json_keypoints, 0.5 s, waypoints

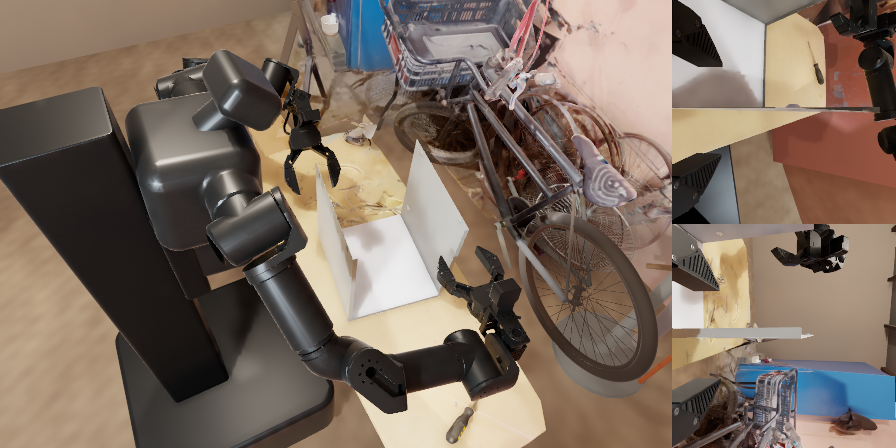R 466 -271 212, 14 99 -9, 99 -14 2, 91. L 236 45 221, -10 -76 -64, -99 13 -1, 91. Camera -76 -739 1114, 27 58 -77, 91 -42 0
{"right": {"points": [449.0, -389.4, 223.0, 411.2, -263.4, 211.2, 520.8, -279.0, 213.3]}, "left": {"points": [248.0, 136.3, 297.7, 181.5, 52.5, 220.0, 291.3, 37.7, 221.1]}}

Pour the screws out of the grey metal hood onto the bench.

{"right": {"points": [446.4, -412.6, 231.4, 400.3, -285.4, 218.4, 526.7, -303.5, 220.3]}, "left": {"points": [250.3, 153.8, 313.6, 175.5, 71.2, 235.7, 302.1, 54.1, 237.0]}}
